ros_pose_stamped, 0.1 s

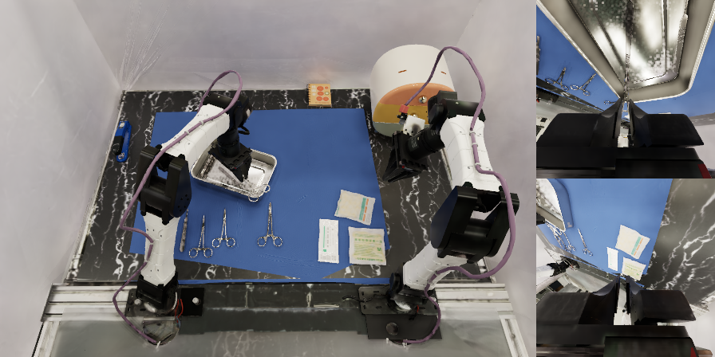R 283 -287 171, 15 42 -89, 1 -91 -42, 13. L 337 109 89, -6 2 -100, 73 -68 -6, 11. Camera -174 15 944, 50 2 -86, 0 -100 -2
right_pose: {position: {x: 0.2830, y: -0.2868, z: 0.1709}, orientation: {x: -0.973, y: 0.011, z: -0.075, w: 0.216}}
right_gripper: {position: 0.0126}
left_pose: {position: {x: 0.3369, y: 0.1094, z: 0.0894}, orientation: {x: -0.917, y: -0.397, z: 0.024, w: 0.021}}
left_gripper: {position: 0.0111}

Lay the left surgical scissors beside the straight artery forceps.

right_pose: {position: {x: 0.2830, y: -0.2867, z: 0.1707}, orientation: {x: -0.973, y: 0.011, z: -0.075, w: 0.217}}
right_gripper: {position: 0.0115}
left_pose: {position: {x: 0.2678, y: 0.0966, z: 0.1065}, orientation: {x: -0.984, y: -0.176, z: 0.006, w: 0.003}}
left_gripper: {position: 0.0000}
